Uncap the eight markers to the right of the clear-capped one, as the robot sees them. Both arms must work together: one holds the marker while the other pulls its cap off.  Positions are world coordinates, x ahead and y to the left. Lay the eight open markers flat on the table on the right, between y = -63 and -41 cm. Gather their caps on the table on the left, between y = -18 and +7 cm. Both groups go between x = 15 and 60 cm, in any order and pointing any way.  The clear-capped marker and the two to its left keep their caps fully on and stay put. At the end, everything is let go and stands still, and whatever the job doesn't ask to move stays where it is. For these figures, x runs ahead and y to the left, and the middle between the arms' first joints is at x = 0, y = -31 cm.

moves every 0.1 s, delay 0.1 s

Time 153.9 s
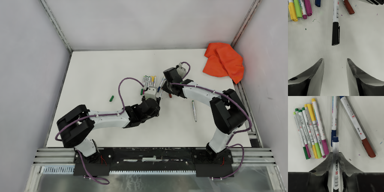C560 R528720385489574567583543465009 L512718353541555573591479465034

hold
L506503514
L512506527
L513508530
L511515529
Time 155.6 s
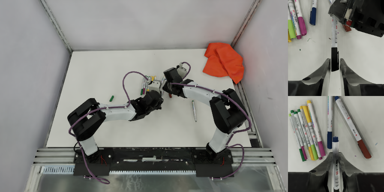C560 R530721385492575566584541464009 L519719363543554573590477463012

R515484525513514492491 L484506469494506505490
R520482530516517490491 L480506464493507505490
R527479538519521488491 L479506459492508506490
R537477537517517487491 L470504469493507506490
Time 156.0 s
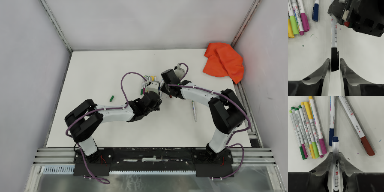C560 R528722384495573568585539464009 L516719361544555571590477462012

R543476532513512487491 L460502480495505507490
R537479518507503489491 L453499494499502506490
R532482506504498490491 L450498506501500506490
R528484497502495490491 L450500511501500506490
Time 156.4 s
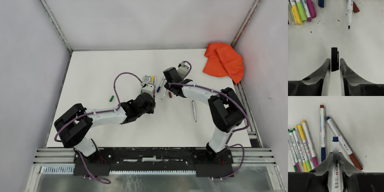C560 R537720390508569572585534459009 L507719357545559567589479459012

R527487488500493491491 L453502512501501506490
R526493483498491491491 L454504512501502506490
R526499481496490491491 L455504512502503505490
R525501480495490490491 L458503513502503505490
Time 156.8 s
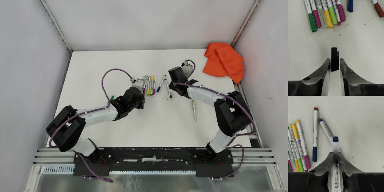C560 R543718388507569573589529465009 L493719365540560570591484462012

R524502480495490490491 L460501515503503504490
R523502479495490491491 L463499516504503503490
R524503478495490491491 L463499516505503503490
R524504478495490491491 L464500516505503503490
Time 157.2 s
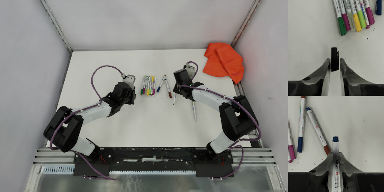C560 R548720382504572569594521472009 L479721373535561571593489464012

R523504479495490491491 L465500517505504503490
R522505479494489491491 L466502517504504502490
R522506479494489491491 L466506517503504503490
R522508478494489490491 L467510518502504503490
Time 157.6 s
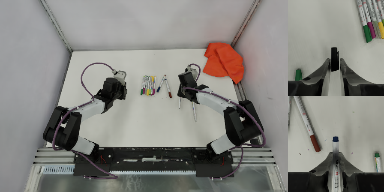C560 R553721376502576565597514480009 L466720381532558575593493465012

R522509478494490490491 L469510519503504503490
R519511480495490491491 L473509520504504503490
R517512484495491492491 L478505520506504502490
R515512487496492493491 L484502519506504502490
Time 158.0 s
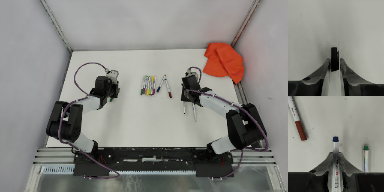C560 R557725370501580560599507489009 L454727387529560574594496466012

R513509491497493493491 L488499518506504501490
R512507493498494494491 L492496516506504500490
R511507495499496495491 L496497512505503500490
R511508496500498496491 L499499508504503499490
